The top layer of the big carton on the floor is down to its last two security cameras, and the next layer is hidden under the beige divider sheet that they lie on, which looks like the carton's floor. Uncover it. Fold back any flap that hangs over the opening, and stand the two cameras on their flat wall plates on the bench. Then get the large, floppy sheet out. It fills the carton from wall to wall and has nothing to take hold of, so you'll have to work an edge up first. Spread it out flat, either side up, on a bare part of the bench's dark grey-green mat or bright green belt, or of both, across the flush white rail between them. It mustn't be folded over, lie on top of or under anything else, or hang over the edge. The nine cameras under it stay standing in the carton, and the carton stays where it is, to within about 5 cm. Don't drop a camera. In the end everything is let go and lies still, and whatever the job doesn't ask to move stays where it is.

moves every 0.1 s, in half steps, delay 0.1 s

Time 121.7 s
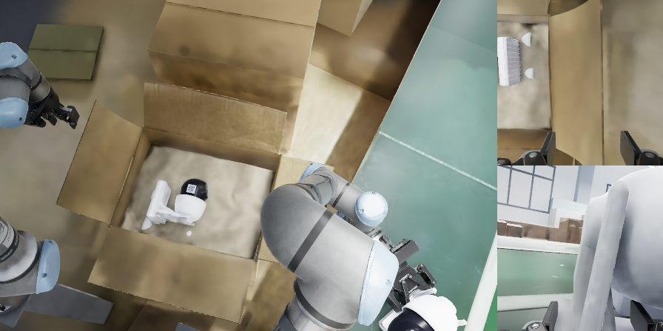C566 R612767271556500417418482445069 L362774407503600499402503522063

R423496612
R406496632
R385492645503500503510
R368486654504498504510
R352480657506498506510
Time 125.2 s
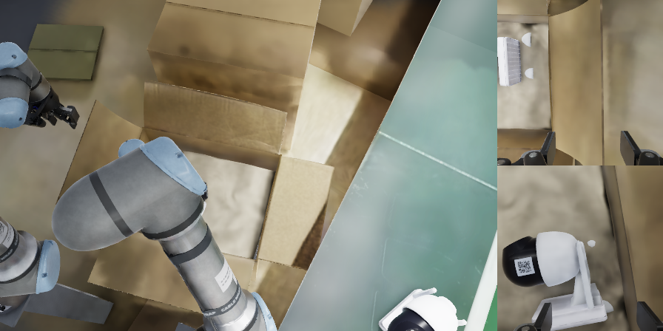C566 R431819362507600494461497408078 L362774407503600499402503522063

R455612526510498510500
R473576516506498506500
R485546510
R493526504
R496514501
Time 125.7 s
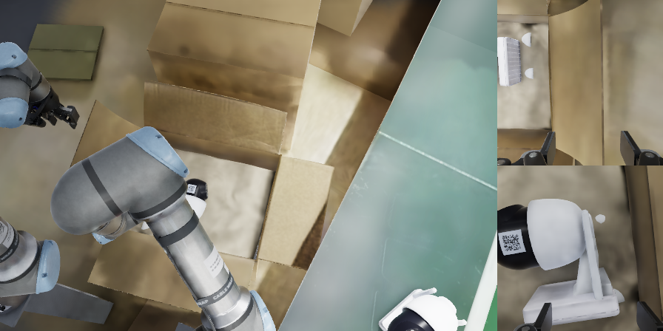C566 R425834366501600499463500407078 L362774407503600499402503522063

R499508499
R499506499
R499504499
hold
hold
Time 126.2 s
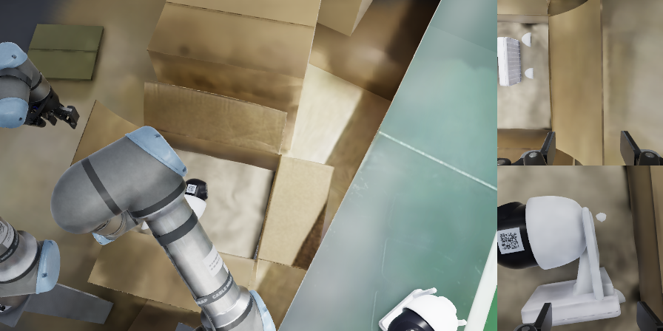C566 R424836366501600499463500407078 L362774407503600499402503522063

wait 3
R503512500
R503524500500500503500
R506558500500498506500
R510588501503498508500
R509610503503498508500
R507622501501498507500
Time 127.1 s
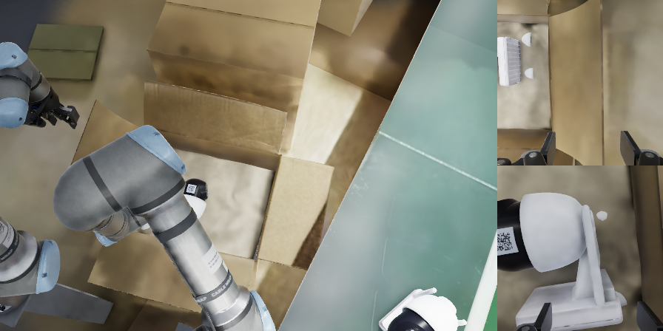C566 R424842366500600500463499407078 L362774407503600499402503522063

R504624501
R503622500
R500606500
R500590500
R500572500
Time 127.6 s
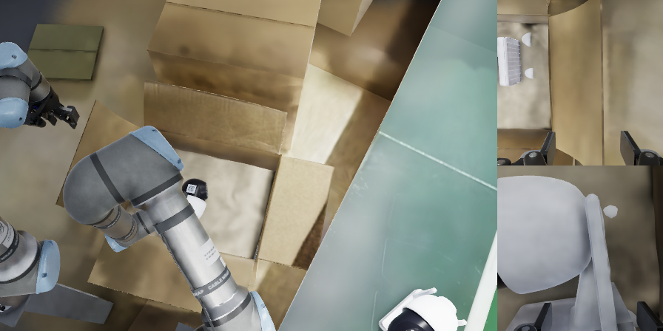C566 R425859366497600500464499407078 L362774407503600499402503522063

R500558500
R500540500500500500460
R500526500500500500460
R500514500500500500460
R500508500
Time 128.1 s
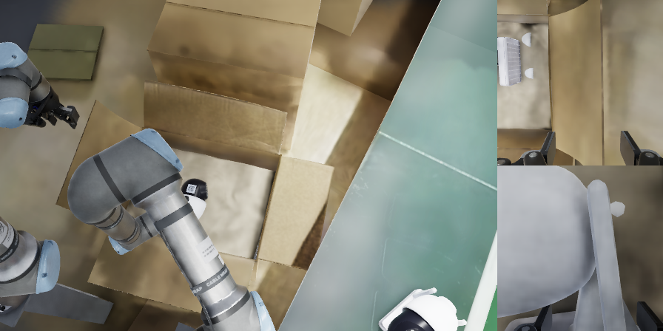C566 R425867366497600500464499407074 L362774407503600499402503522063

R500504500500500500460
R500500500500500500460
R501498499500500500460
R501498499500500500460
R501498499500500500460
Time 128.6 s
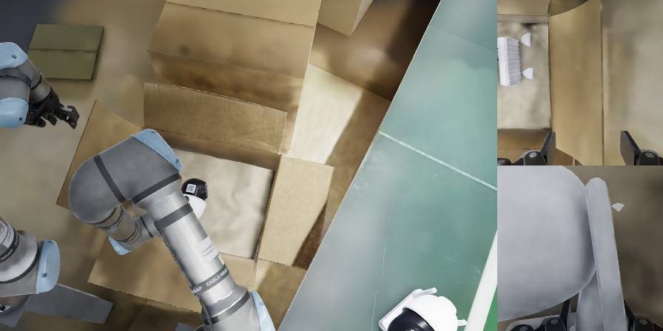C566 R425868367497600500464499407046 L362774407503600499402503522063

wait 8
R503484500
R504470501
R510434504
R511400508
R516370513500500500460
R519350515500500500460
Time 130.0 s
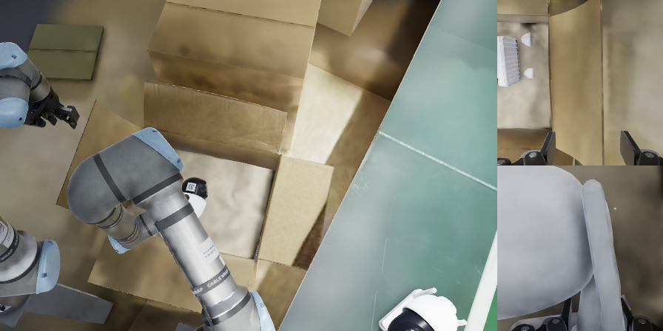C566 R425864367497600500464499407044 L362774407503600499402503522063

R524340513500502497460
R527334510499502496490
R544324498491506486490
R558316487486510478490
R578304472480514466490
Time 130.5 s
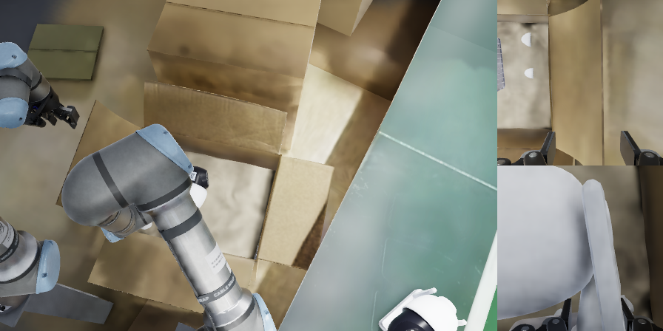C566 R428842368498600499464499407044 L362774407503600499402503522063

R592294461474518458490
R601286454470520451490
R607282451467522448490
R610278448467522445490
R613276448467522445490
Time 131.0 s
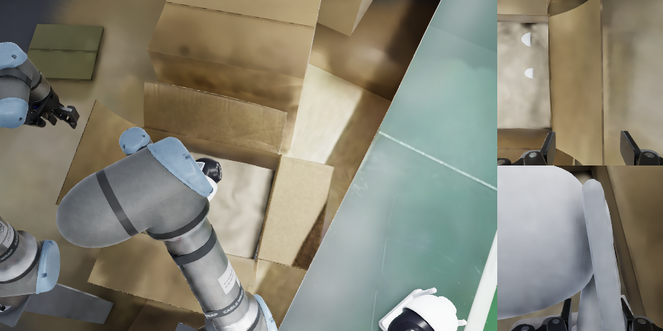C566 R442811363520597484454494411044 L362774407503600499402503522063

R618280442466522444490
R625284438466524444490
R638298428464524440490
R648310421463526438490
R663330411461526437490
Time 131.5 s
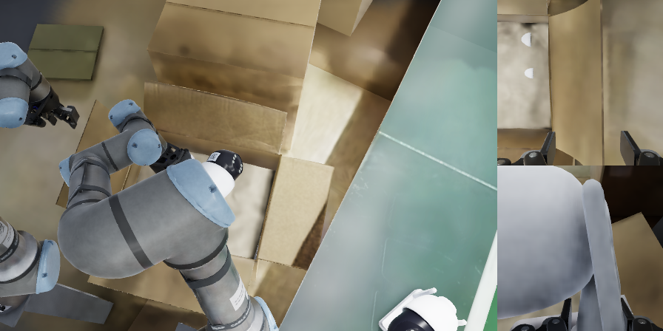C566 R460780354543582463442494419044 L362774407503600499402503522063

R674348402460526435490
R686374394460526435490
R693394386460526435490
R698418381461526437490
R703436376461524437490
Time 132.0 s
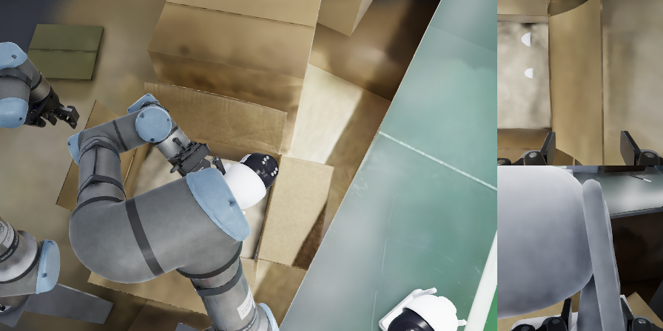C566 R486759340560555441430500428044 L362774407503600499402503522063

R702450371461524440490
R702458368463524441490
R698470361466522447490
R695480355467520451490
R687496347473516459490
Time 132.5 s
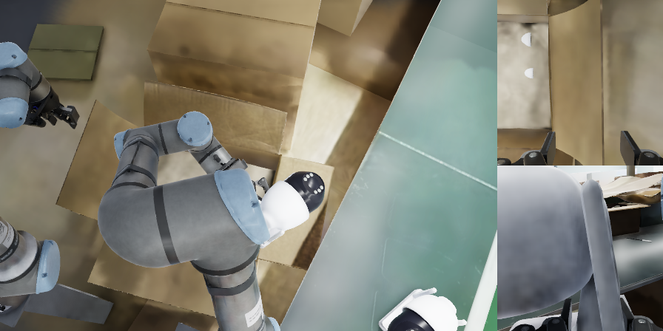C566 R516752321563522426423510437044 L362774407503600499402503522063

R681508339476514465490
R670524330483510475490
R661534325486508480490
R643542332491506489490
R626546340496504493490
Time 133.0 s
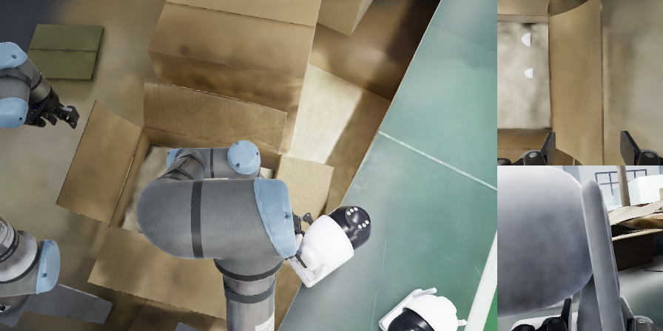C566 R543754298560503420421517441044 L362774407503600499402503522063

R596538370
R573532397
R547520432
R528510457
R515504476
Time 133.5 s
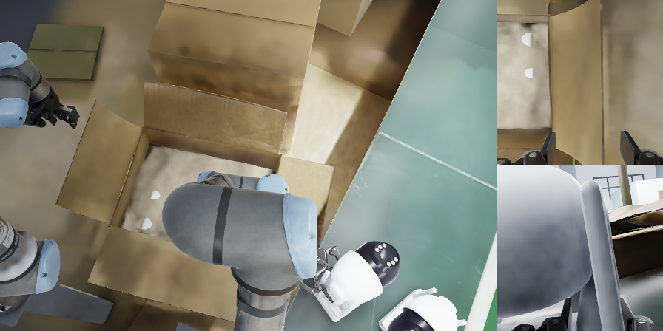C566 R556760281559500419421518442044 L362774407503600499402503522063

R507500487
R503498491
R501498496
R501498496
hold
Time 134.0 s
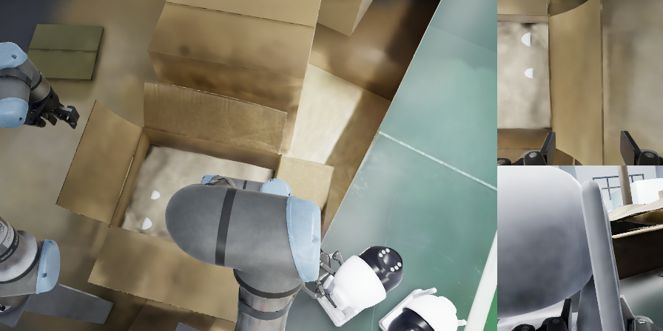C566 R558761278559500419420518442044 L362774407503600499402503522063

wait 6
R499512501
R499526501
R499536501
R499544501
R499542501
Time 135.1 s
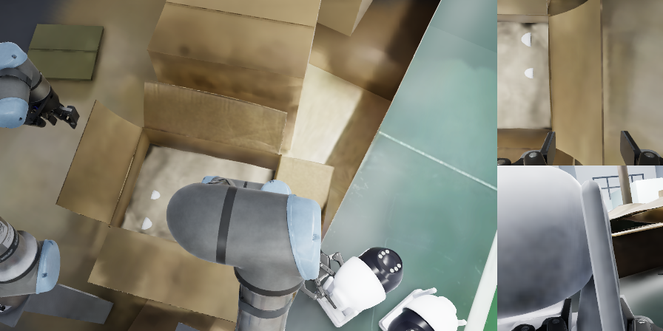C566 R558762278559500419420518442044 L362774407503600499402503522063

R500538500
R500528500500500500525
R500518500500500500525
R500512500500500500525
R500508500500500500525
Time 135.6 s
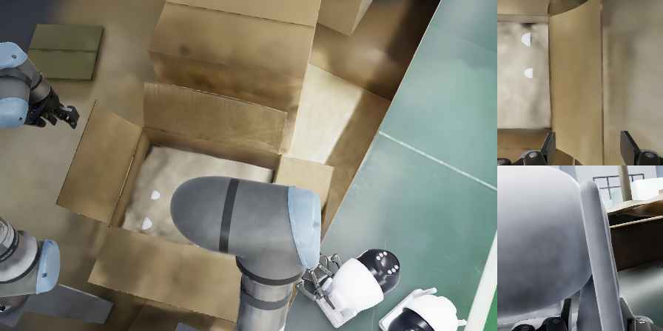C566 R558767278559500419421518442044 L362774407503600499402503522063

R499508501500500500524
R499504501500500500509
hold
hold
hold
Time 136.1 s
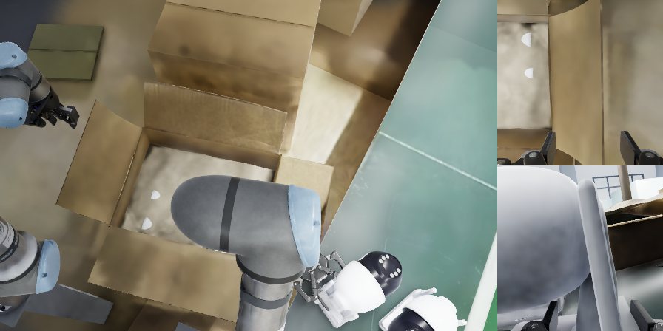C566 R558768278559500419421518442069 L362774407503600499402503522063

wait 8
R492500511
R483498523
R460498556
R439496583
R419492614499498501500
R404490635500496503500
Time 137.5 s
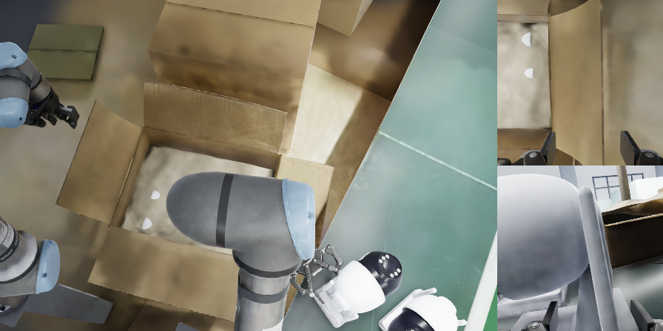C566 R554768284559500419421518442068 L362774407503600499402503522063

R398476661507492510500 L509510503499500499460
R396462678513486515500 L518518504500500497460
R396450692520480522500 L547546512500500494460
R396440700526476528500 L572568521501500493490
R386450699534468536520 L605600527501500490460
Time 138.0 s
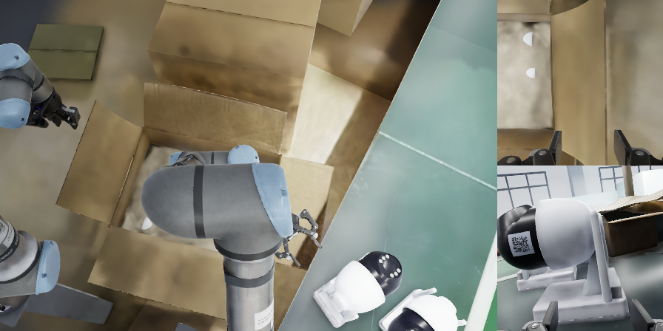C566 R540764308563507423423516439068 L364776408504600498402504522044

R373460695540462545520 L630624533500500489464
R355494674551452556520 L649642537501500487478
R339522650559446566520 L659652538500500486478
R333552616563440570512 L664658538500500486485
R331572586566438573500 L666660539500500486500
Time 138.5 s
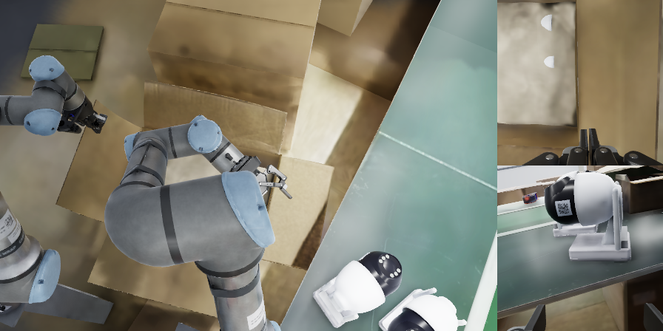C566 R523760333571535439431514429088 L380792412509600499403509522005

R335584565564438572500 L669662539500500486500
R338590551564438569500 L669662539500500486500
R346588542561442566500 L669664539501500484500
R352586537560444565500 L669664539501500484500
R362580532556446560500 L666666539501500484500
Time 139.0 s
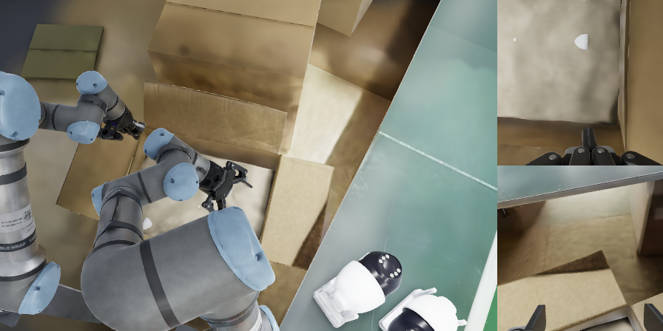C566 R496774345561577483452519414088 L407818419517599499404517522001

R367576530553450557500 L663670540500500486500
R376570527550452555500 L645668535500500489500
R381566524547456552500 L628668533500502489500
R390560521544458549500 L602664530500502492500
R397558519541460546500 L584660529500500494500
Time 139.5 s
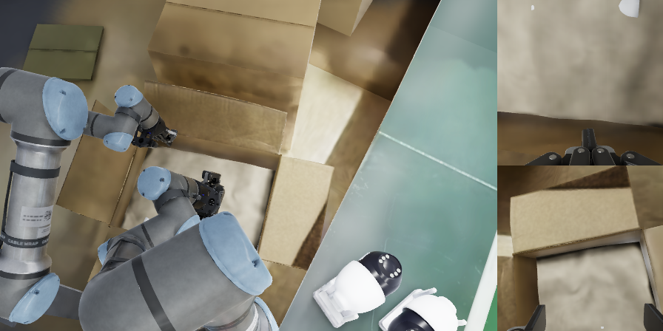C566 R476786350535592520467532411088 L430843426524597499405523522001

R403554519540462542500 L564656526
R407552518539464541500 L548652525
R408550516537466539500 L534628519
R412548515536466538500 L524604515
R412548515536466538500 L514570508
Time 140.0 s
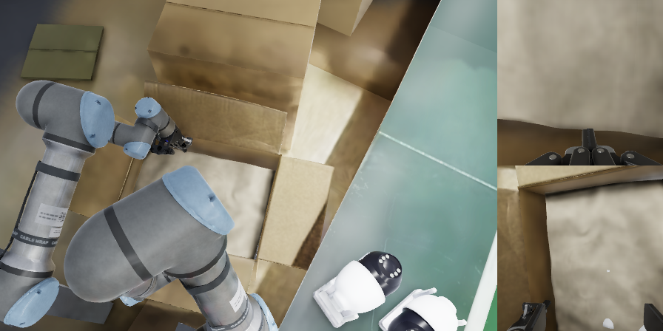C566 R461795354508590543476544413088 L439865430526597499406525522001

R414548514536466538500 L509544506
R424540512530472532500 L504524501
R436534508526476528500 L503514500
R456522505517484520500 L503508500
R473514502510490513500 L501504499
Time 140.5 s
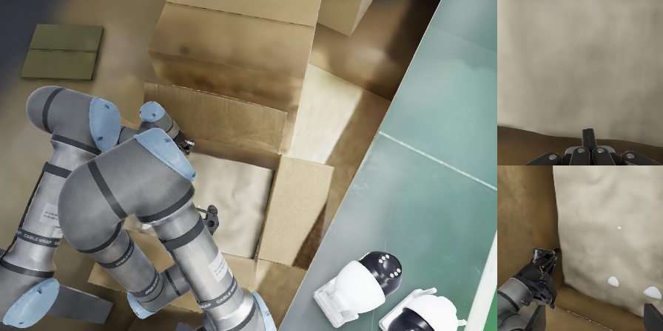C566 R449802356484581557480554418088 L441871431526597499406525522001

R487508502507494507500
R494504500
hold
hold
hold
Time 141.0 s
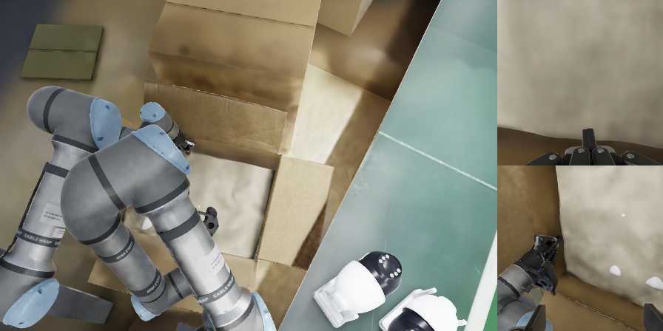C566 R446803356479578559481556419088 L441872431526597499406525522001

hold
hold
hold
hold
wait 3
L500510503
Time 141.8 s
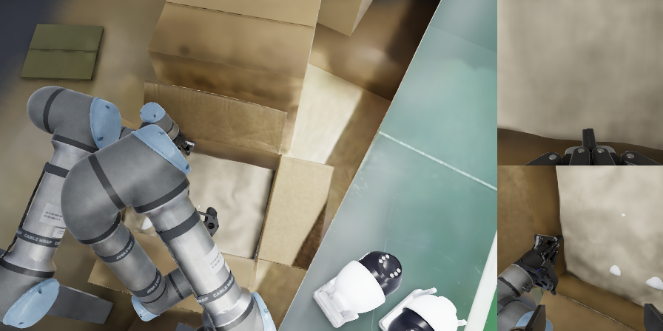C566 R446803356479578559481556420088 L441872430526597499406525522001

L500520503
L500532503
L501546501
L501552501
L501556501
L500554500
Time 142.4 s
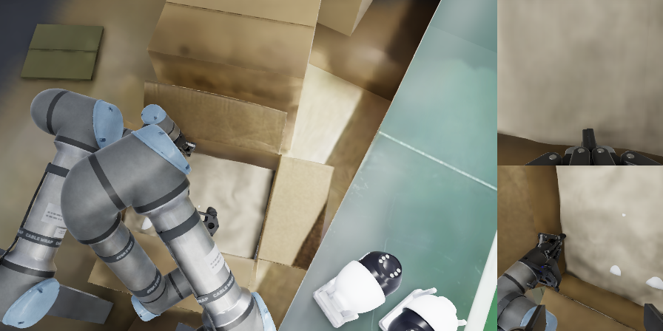C566 R446803356479578559481556420088 L441876431526597499406525522001

L500552500
L500544500
L500538500
L500532500
L500528500
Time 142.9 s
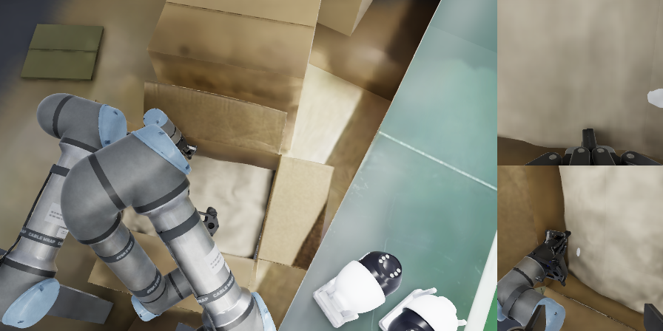C566 R446803356479578559481556420088 L441883431526597499406525522001

L500526500
L499524499
L499524499
L499524499
L499518499
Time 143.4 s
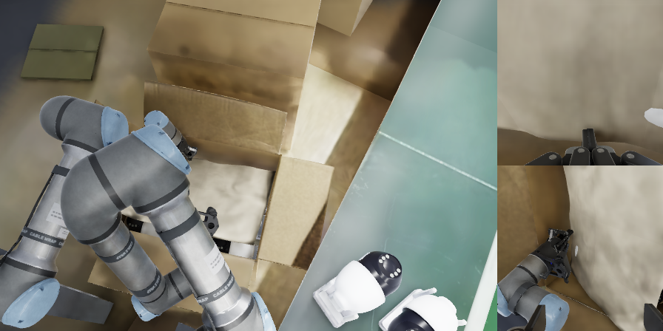C566 R446803356479578559481556420088 L441886431526597499406525522001

L499514499
L499510499
L500508497
L500506497
L500506497
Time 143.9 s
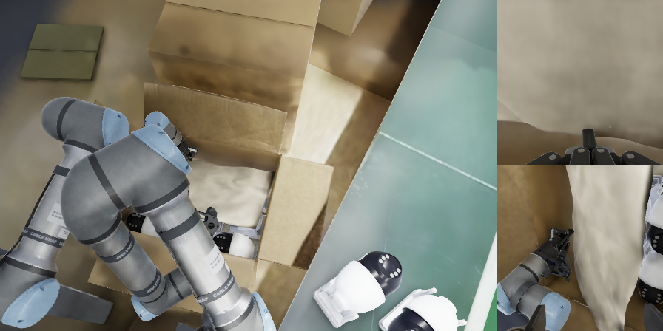C566 R446803356479578559481556420088 L441888431526597500406525522001

L499506496
L499504496
L499504496
L499504496
L499504496
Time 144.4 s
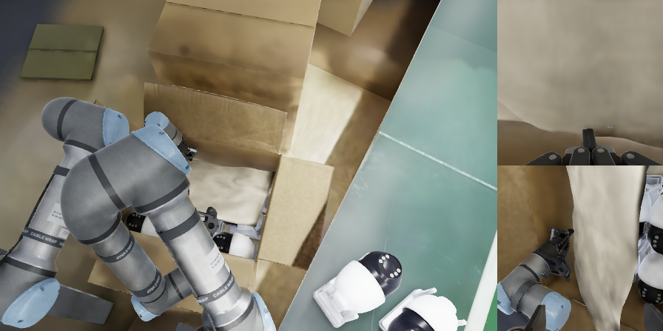C566 R446803356479578559481556420088 L441888431526597500406525522001

L499504496
L499504496
L499502496
L499502496
L499502496
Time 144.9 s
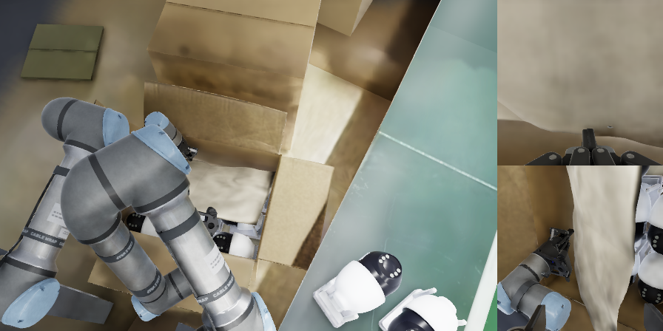C566 R446803356479578559481556420088 L441888431526597500406525522001

L499502496
R501512501 L500502497
R503524500 L499502496
R508558497 L499502496
R514586494 L499502496
R516614496 L499502496
R516632498 L499502496
R509628511 L499502496
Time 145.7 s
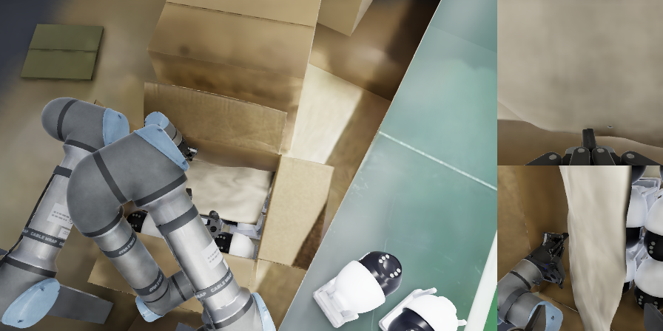C566 R448812356479578559481556419088 L441888431526597500406525522001

R502620524 L499502496
R493606538 L499502496
R488594550 L499502496
R489568559 L499502496
R492544565 L499502496
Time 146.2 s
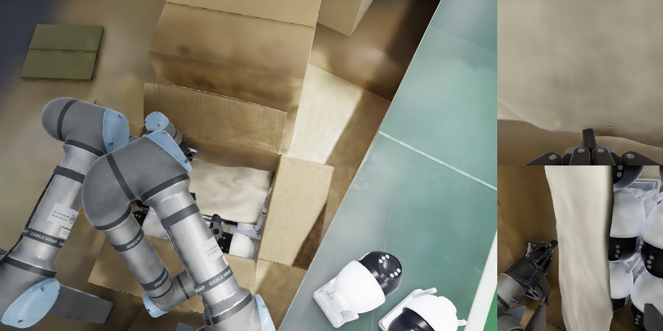C566 R448830360479578559481556420088 L441888431526597500406525522001

R496522564 L499502496
R499506558 L499502496
R499498544500500500460 L499502496
R499494530500500500460 L499502496
R500496517500500500460 L499502496
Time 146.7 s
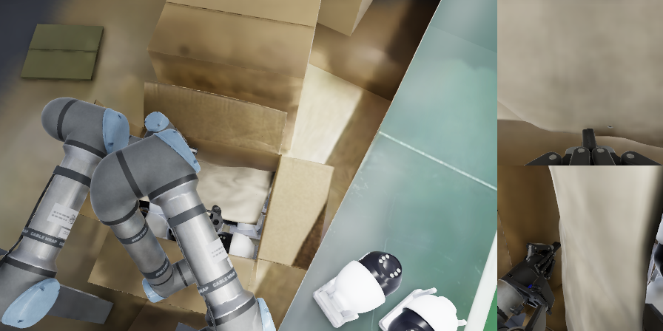C566 R447834368479578559481556419088 L441888431526597500406525522001

R499496510 L499502496
R500496506500500500460 L499502496
R499498504500500500460 L499502496
R500498503500500500460 L499502496
R500498503500500500460 L499502496
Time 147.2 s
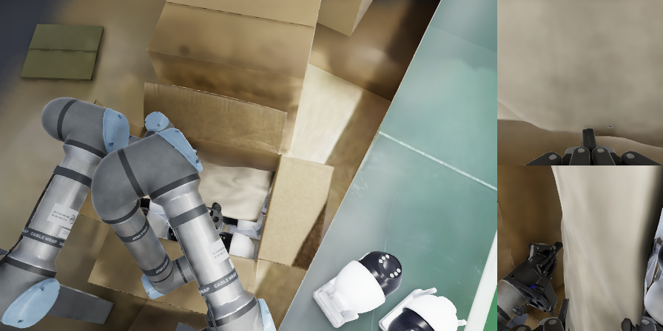C566 R447833370479578559481556419046 L441888431526597500406525522001

R500498500500500500460 L499502496
R500500500500500500469 L499502496
R500500500500500500484 L499502496
R501502499500500500492 L499504496
R500502497500500500493 L499504496
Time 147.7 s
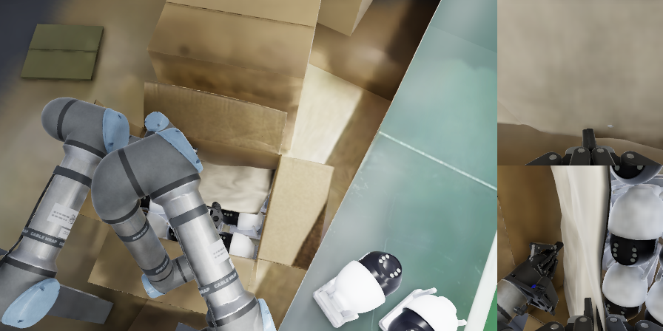C566 R447833370479578559481556419008 L441888432526597500406525522000

R500502497500500500493 L499504496
R500502497500500500493 L499504496
L499504496
L499504496
L499504496
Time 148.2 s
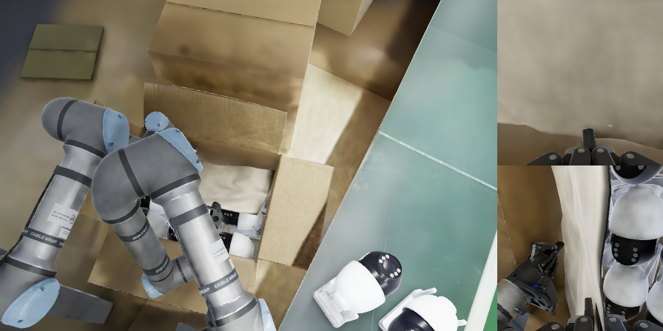C566 R447833370479578559481556420007 L441888432526597500406525522000

L499504496
L499504496
L499504496
L499504496
L499504496
L499504496
L499504496
L499504496
L499504496
L499504496
L497504494
L497504494
L497504494
L497504494
L497490494
L496474496
L493436496
L491400497
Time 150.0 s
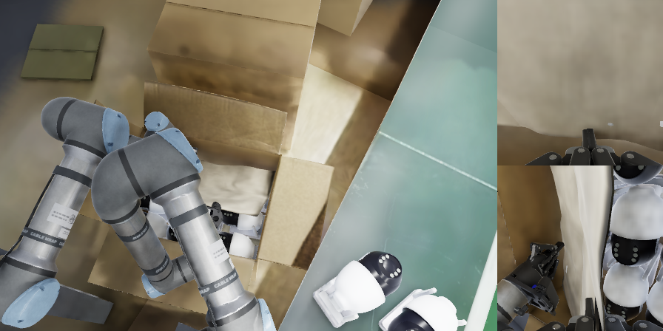C566 R447833370479578559481556420005 L441887431526597500406525522000

L490364502
L489340506
R499486499 L483326506
R499470499 L476320507
R497436497 L455316506
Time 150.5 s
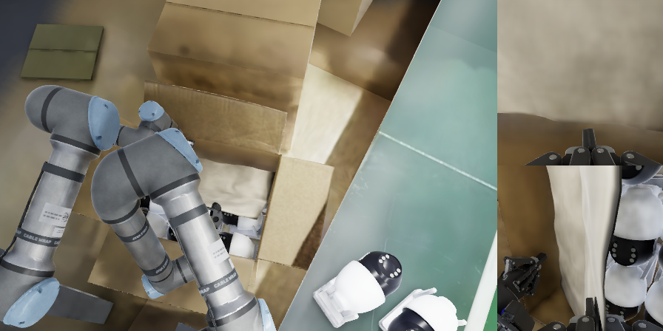C566 R447833370479578559481556419005 L440868431526597499406525522000

R497404497 L436314505
R496380496 L405314505
R497364494 L380316505
R499354496503502500496 L359318507
R501350496 L346318506
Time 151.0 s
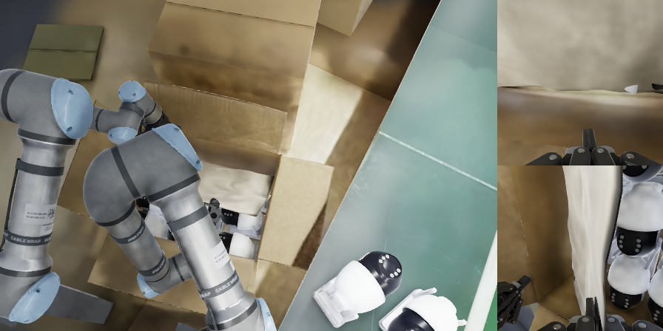C566 R446820369479578559481556419005 L429841432526597499406525522000

R503344497507502499496 L337320506
R507340499508504497496 L335320506
R514320503516506496496 L333322502
R521300507520508494496 L332322497
R528282511525510491496 L332324489501500499540
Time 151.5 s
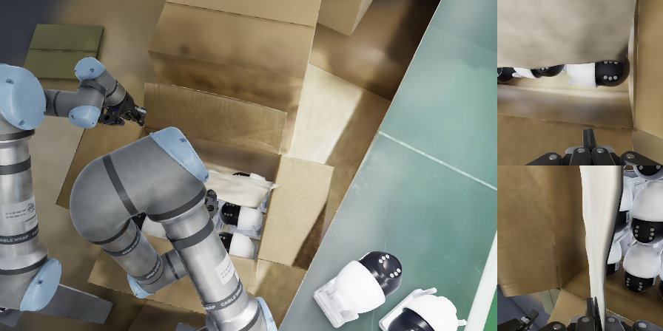C566 R447796369481576562480559422005 L405815433526597499406525522000

R535270512530512490496 L332324480501500499540
R540264514532514490496 L331328469501500499540
R544260515534516488496 L331330458501500499540
R545258517534516488496 L333334445500500500540
R548258517534516488496 L334336435500500500540
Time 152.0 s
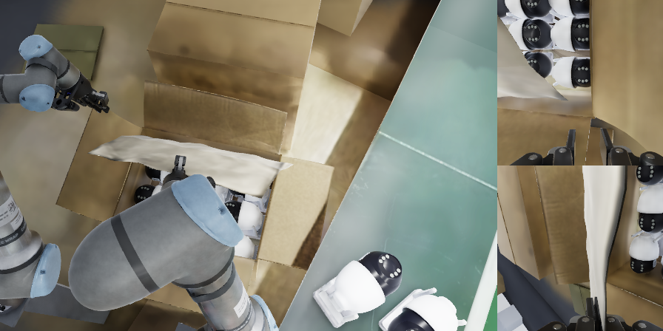C566 R452762371489567574479571433005 L380789430526597499406526522033

R564262521534522488496 L345350432500500500540
R577266525534526488496 L357364429500500500540
R606284532531536486496 L385392440500500500540
R632300537528544486496 L412416450500500500528
R666330545524554487496 L443446467500500500514
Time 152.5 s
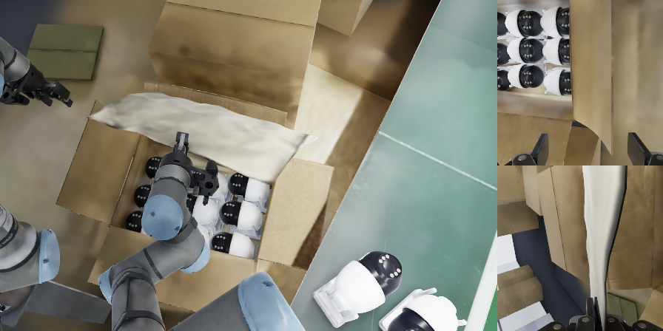C566 R462728375502554584477582448005 L357767421526596499406526522077

R690358549520562489496 L466466481500500500508
R711388553515568490496 L483482489
R724412554513572490496 L491490494
R732430554508574491496 L494494497
R737444550508574491496 L497496497
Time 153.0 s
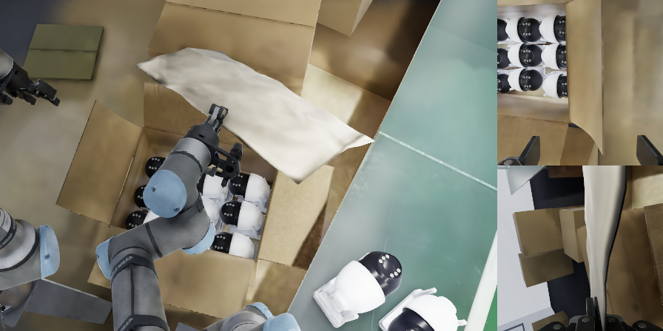C566 R490708382532544584469588465005 L352762418527596499406526522088

R742454542507574493496
R745462536506574494496
R748472525506574494496
R749480515503574494496
R749488503503572494496
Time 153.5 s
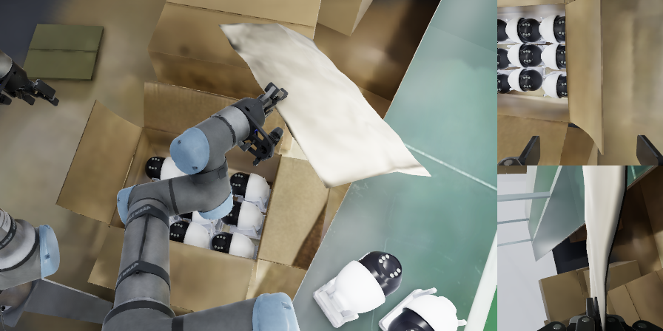C566 R525702389563540566462590482005 L352762418526596499406526522088

R749496495501570496496
R749504484501568499496
R749510475501568499496
R747516468501566499496
R746518464501566499496
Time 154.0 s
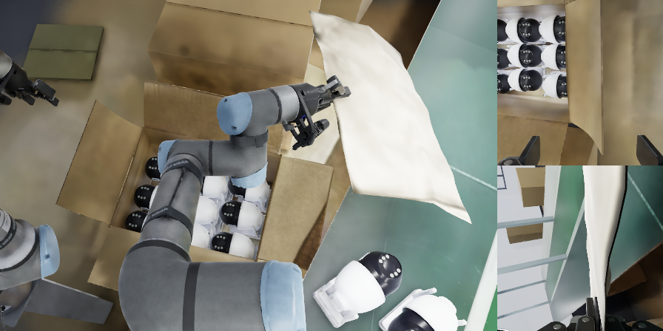C566 R562702389583539540459591497005 L352762418526596499406526522088

R744520462500564500496
R744522460500564500496
R744524460500564500496
R743526458500564500496
R717562464500558500496
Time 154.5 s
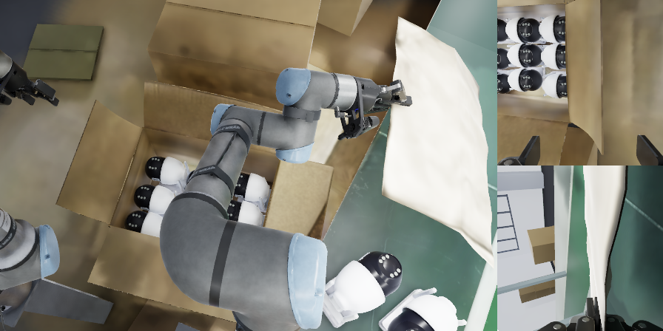C566 R598705384592539510460591511005 L352762418526596499406526522088

R691600469500552500496
R631644480501538499496
R581676489501524499496
R540674497500514497496
R513662501500506500496
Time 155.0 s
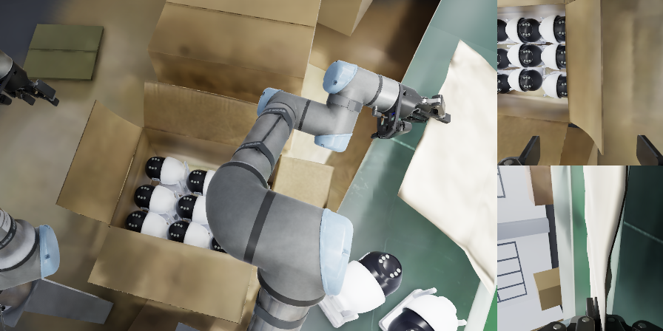C566 R623722380591539488464591520005 L352762418526596499406526522088

R497644503
R490632504
R486622506
R483618509
R483614509
